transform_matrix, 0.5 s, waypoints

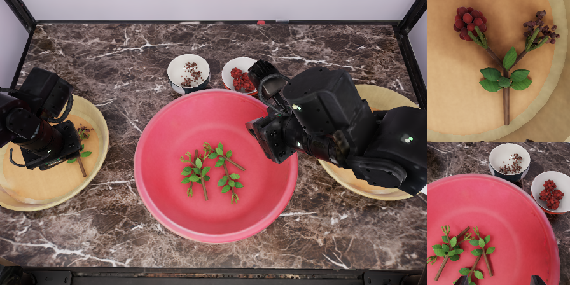R 272 -77 232, 58 45 -68, 62 -79 1, 48. L 264 329 88, 17 9 -98, 44 -90 -1, 31. Camera -2 2 706, 44 1 -90, 1 -100 -1
right matrix: 0.531 0.617 0.581 0.272 0.422 -0.787 0.450 -0.077 0.735 0.006 -0.678 0.232; gripper: 0.048
left matrix: 0.883 0.440 0.166 0.264 0.431 -0.898 0.090 0.329 0.189 -0.008 -0.982 0.088; gripper: 0.031

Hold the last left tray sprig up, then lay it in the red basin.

left matrix: 0.878 0.440 0.187 0.274 0.433 -0.898 0.080 0.322 0.204 0.011 -0.979 0.046; gripper: 0.030
